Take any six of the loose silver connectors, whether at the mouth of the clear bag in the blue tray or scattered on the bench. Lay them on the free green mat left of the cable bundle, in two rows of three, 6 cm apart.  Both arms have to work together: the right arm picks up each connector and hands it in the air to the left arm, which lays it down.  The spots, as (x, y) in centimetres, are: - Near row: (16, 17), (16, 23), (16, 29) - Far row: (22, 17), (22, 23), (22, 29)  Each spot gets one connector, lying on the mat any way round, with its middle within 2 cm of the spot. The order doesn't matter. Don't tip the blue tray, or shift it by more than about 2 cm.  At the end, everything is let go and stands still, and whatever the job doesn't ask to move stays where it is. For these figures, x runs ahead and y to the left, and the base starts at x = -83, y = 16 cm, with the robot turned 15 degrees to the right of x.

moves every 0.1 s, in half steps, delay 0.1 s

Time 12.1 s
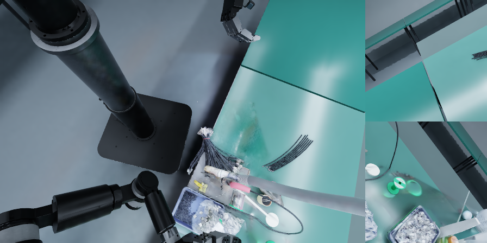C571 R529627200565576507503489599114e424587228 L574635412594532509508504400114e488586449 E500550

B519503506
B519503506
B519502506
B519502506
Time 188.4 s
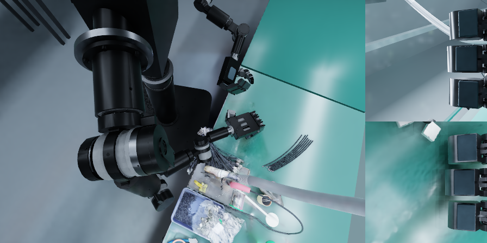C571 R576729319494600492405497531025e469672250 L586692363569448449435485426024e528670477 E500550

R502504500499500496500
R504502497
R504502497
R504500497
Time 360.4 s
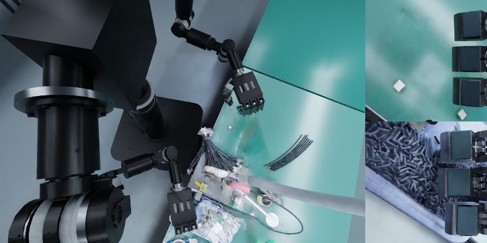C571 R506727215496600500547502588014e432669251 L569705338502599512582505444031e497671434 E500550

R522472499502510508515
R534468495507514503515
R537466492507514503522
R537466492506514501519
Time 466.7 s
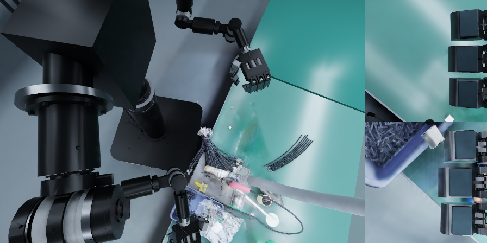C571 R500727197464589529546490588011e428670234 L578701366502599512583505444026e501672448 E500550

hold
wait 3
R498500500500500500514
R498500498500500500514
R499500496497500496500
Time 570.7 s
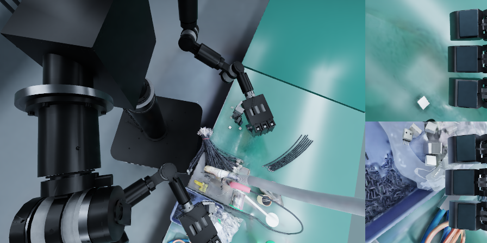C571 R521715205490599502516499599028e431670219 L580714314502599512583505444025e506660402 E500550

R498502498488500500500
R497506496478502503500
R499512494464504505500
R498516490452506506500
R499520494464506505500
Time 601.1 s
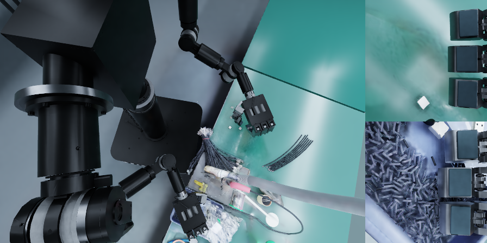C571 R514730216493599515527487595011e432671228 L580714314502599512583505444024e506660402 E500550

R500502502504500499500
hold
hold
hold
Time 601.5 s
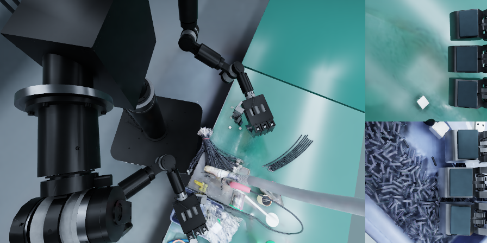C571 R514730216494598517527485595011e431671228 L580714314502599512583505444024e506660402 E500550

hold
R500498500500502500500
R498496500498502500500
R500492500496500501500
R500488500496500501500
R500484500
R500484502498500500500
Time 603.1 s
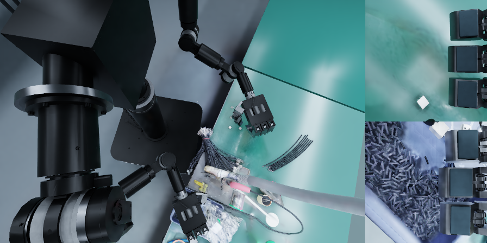C571 R513724216493599512528491596011e432671228 L580714314502599512583505444024e506660402 E500550

R500478500492500502500
R500480500494500501500
R500484500494500501500
R500490502
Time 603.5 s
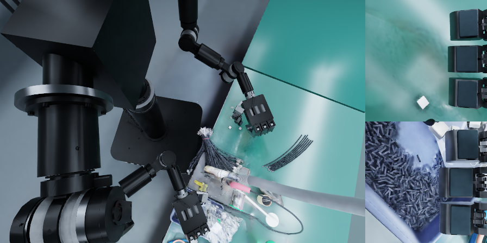C571 R513721215492599507528496596011e432671229 L580714314502599512583505444024e506660402 E500550

R502494502
hold
hold
hold
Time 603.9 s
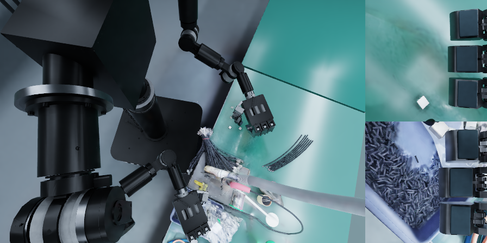C571 R514720215491599506528497596011e432671229 L580714314502599512583505444024e506660402 E500550

hold
R495492503 L498486500500500500509
R491482506 L498470500500500498509
R484462520502496500500 L492466518502506479506
R476446534504492499500 L485464536504512460505
R473436555505484497500 L475472546506516450500
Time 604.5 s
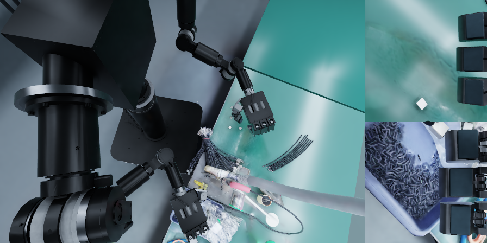C571 R511713218491599507526496596011e430671229 L579708317514598513581497441038e501662405 E500550

R470430572507476496500 L471480555506516441500
R476430579507470496500 L469480556504518442500
R483436583507466496500 L469482556505518444500
R500450588506458499500 L471482557504518442500
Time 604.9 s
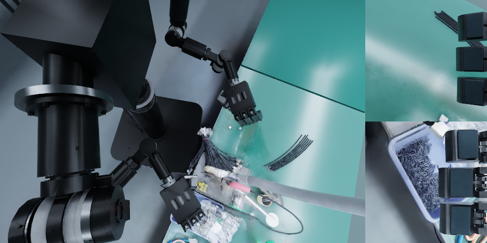C571 R505698234492599510507491599011e423669228 L574703328557581513564466431038e488668418 E500550

R517460592502450500500 L469482558504518442500
R524462595500448500500 L469482556506518441500
R524464595500448500500 L468484554506518443500
R528466594502448500500 L478488533505518444500
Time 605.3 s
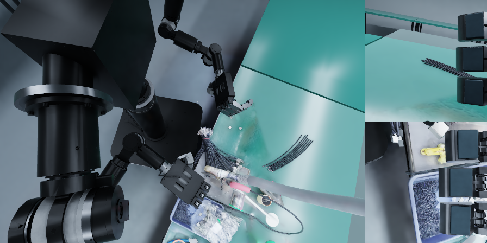C571 R508690254488599507470490595011e421668226 L568698340589546505532446422038e480671433 E500550

R530468594502448500500 L484490512504518442500
R544476593502450498500 L492492489506518441500
R558484592502452498500 L497496474507518443500
R566488590500458500500 L502494469504518442493
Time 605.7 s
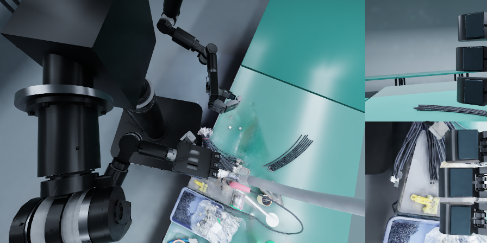C571 R517684275487599503436489576011e428670224 L566695341600501493495443418038e480671440 E500550

R571488587500462500500e565514525 L502494469504518442493
R580488577502478500500 L502492469506518442500
R584490568502494500500 L502492469506518442500
R589488565502502500500 L504494471506516442495
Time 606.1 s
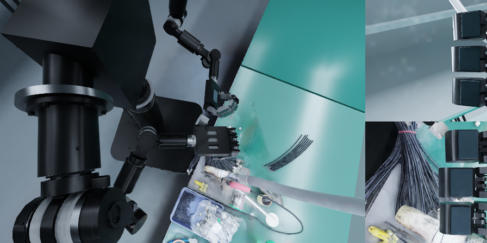C571 R533682292487599499421490561011e442673231 L566693334587456479459457419031e488672438 E500550

R591488563502506500500 L504494471506516442495
R588490561502506500500 L500494463505514454500
R588488561502506500500 L499496457503510467500
R575492558500506500500 L494496450503506483500
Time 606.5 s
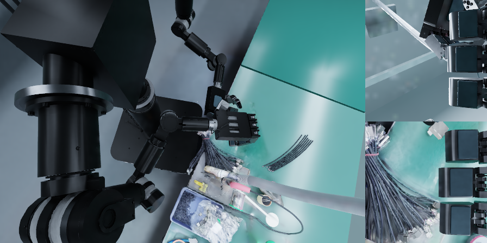C571 R554680306486599500424489564011e459670249 L565691326558426467436483425025e498671433 E500550

R562498554500506498500 L489498445
R547502549500508498500 L490486461e491496467
R533510542500508500500 L496478478e490498482
R521506532 L498480488
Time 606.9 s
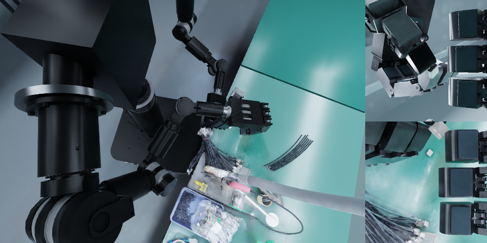C571 R564681316487599501427489568011e468666260 L564690318557425466436485425025e499670427 E500550

R514504519 L499484496
R506502511 L500490498
hold
hold
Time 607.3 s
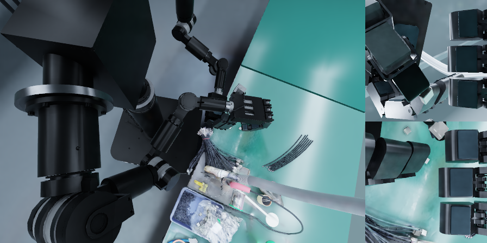C571 R567682320487599501428489568011e470664263 L564687317557425466436485425025e498670427 E500550

hold
L500496500
L500490498500498500500
L499484496
L499482496
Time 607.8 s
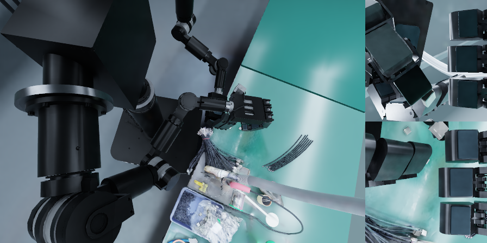C571 R567682320487599501428489568011e470664263 L564686317557425467436485425025e498670427 E500550

L500484498
L500486498
L500492498
L500494498
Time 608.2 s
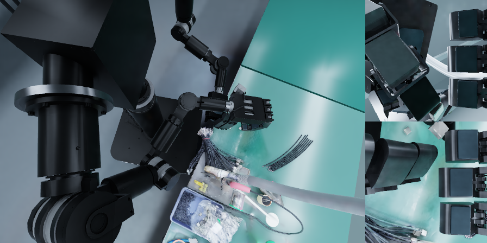C571 R567682320487599501428489568011e470664263 L564682316558425467436485424025e497670427 E500550

hold
hold
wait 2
L498500500500498500492
L498500502500498500492
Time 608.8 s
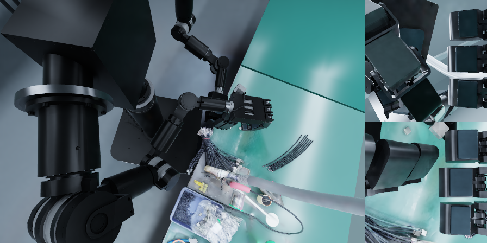C571 R567682320487599501428489568011e470664263 L564682316558425467437484424021e497670427 E500550

L500500502500500500494
L502500500500498500493
hold
hold
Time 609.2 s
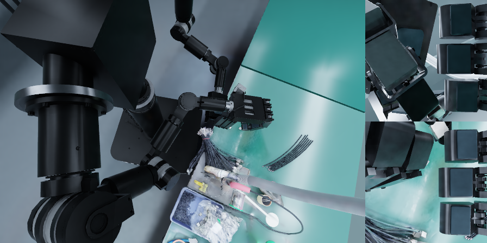C571 R567682320487599502428489568011e470664263 L564682316558425467437485424008e496670427 E500550

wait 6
L500500500500500500508
L500500500500500500508
hold
hold
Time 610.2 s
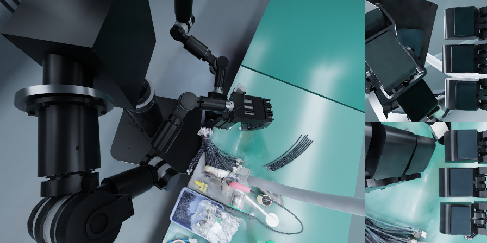C571 R567682320487599502428489568011e470664263 L563682316558425467437485424015e496670427 E500550

hold
L500500502500500500508
L500500502500500500508
L500500502
L502500502
L500498502504504497500
L498498502507508494500
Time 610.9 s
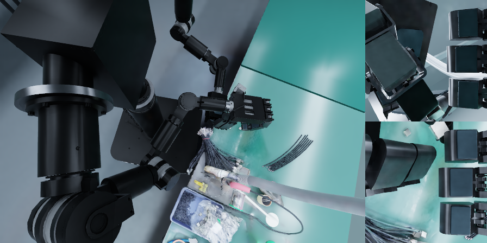C571 R567682320487599502428489568011e470664263 L563682316558425467437485424023e496670428 E500550

L498498502509510492500
L498498500509510492500
L500498500505506497500
hold
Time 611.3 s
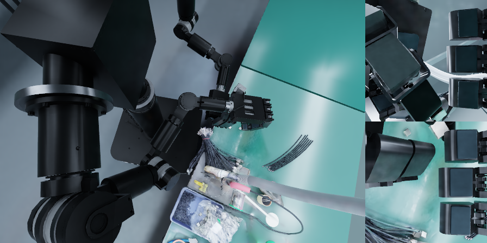C571 R567682320487599502428489568011e470664264 L563682316552425459432492427023e500670430 E500550

hold
hold
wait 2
L502500500498498498500
hold
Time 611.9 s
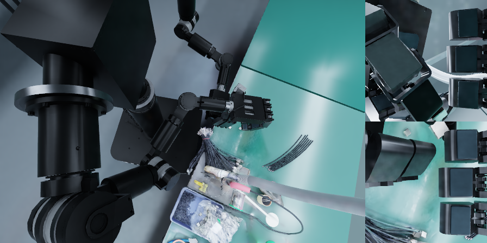C571 R567682320487599502428489568011e470664264 L563681316551424459431493428023e501670430 E500550

L500500498500500500489
L500500498500500500489
hold
hold
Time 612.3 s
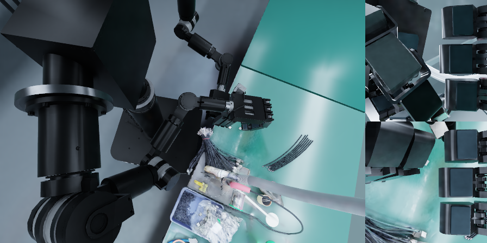C571 R567682320487599502428489568011e470664264 L563682316551425459432493427012e501670430 E500550

hold
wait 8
R500500500500502500512
R500500500500502500512
hold
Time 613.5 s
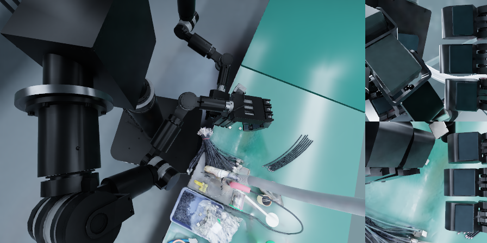C571 R567682320487599502428489569022e470664264 L563681316551424459432493427012e501670430 E500550

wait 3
R500498500
hold
R502496500
R504492499
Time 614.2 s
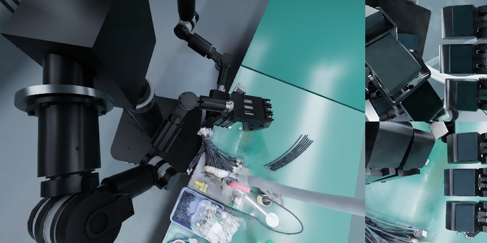C571 R567682320487599502428489569022e470664264 L563681316551424459432493427012e501670430 E500550

R504482501
R506476501
R508466500e523490503
R511460502e527488504
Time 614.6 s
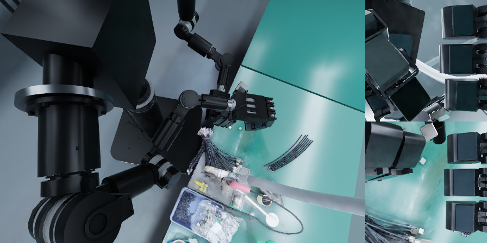C571 R568678320486599501428489569022e472663265 L563681316551424459432493427012e501670430 E500550

R506476501
R500494502
hold
hold
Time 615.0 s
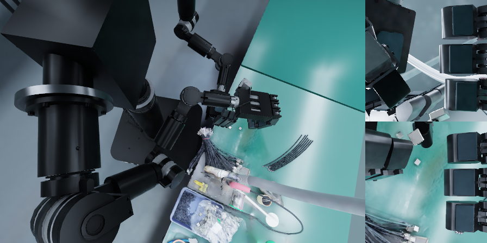C571 R569673320487599502428489569022e475662265 L563681316551424459432493427012e501670430 E500550

R499486494 L500504510
R498474488 L500510520
R476474462500494500507 L504518530500496508500
R456478436500488500507 L508520537498494519500
R423508422500488500500 L510520529496488540500
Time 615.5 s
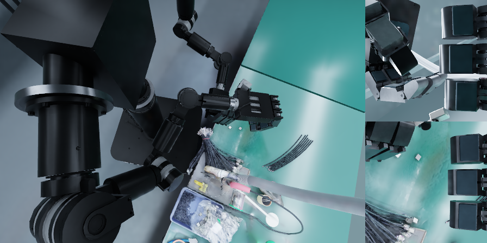C571 R564668312487599501425490565028e470665258 L564685322557428461434488426012e498671432 E500550

R395536416500488500505 L513516516495482556500
R377550417500490500505e401538375 L515512511494480560500
R369556421498494500500 L513512512494480560500
R375550409496506501500 L515512511494480560500
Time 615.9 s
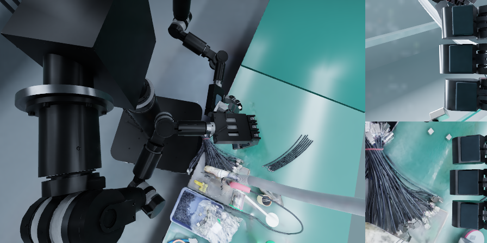C571 R543675297488599500421490560032e454672239 L567689325586456472455463419012e493671432 E500550

R380544400498518500500 L515512511494480560500
R393532385498540500500 L517512511494480560500
R405522373496560503500 L517512511494480560500
R431526373498566500500 L516514509496480560500e482492461
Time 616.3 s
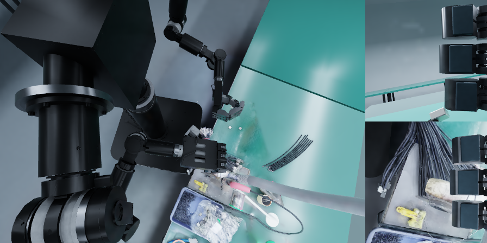C571 R516683271488599503441490580032e430671223 L571692328599508490496445416012e487670426 E500550

R452538377500566500500 L518518507496480560500e489490455
R460542377498566500500 L521530502494478558500
R465542379498568500500 L522538497494478558500
R483544387498564502511 L522542496494480560500
